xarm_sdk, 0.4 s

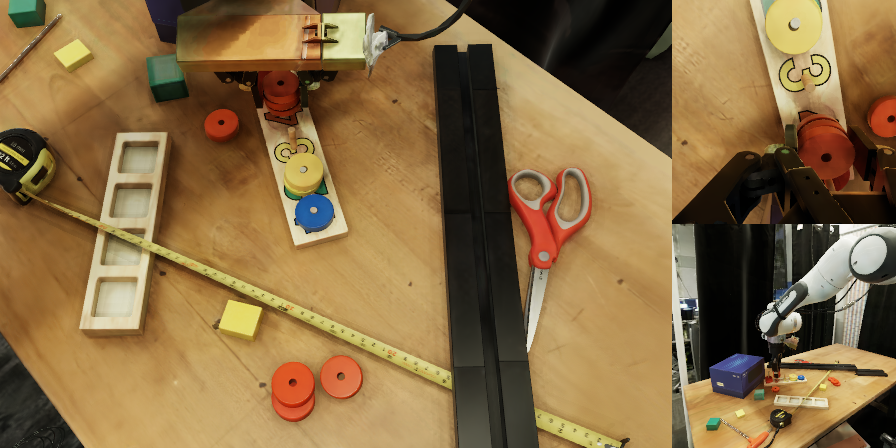R 692 -34 51, -1 0 -100, -62 78 0, 36. Camera 406 -336 568, 35 29 -89, 61 -79 -2
arm.set_servo_cartesian([692.4, -33.5, 51.4, 179.8, -0.5, -141.4])
arm.set_gripper_position(385)

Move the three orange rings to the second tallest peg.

arm.set_servo_cartesian([691.5, -33.5, 43.5, 179.5, -0.9, -141.4])
arm.set_gripper_position(0)
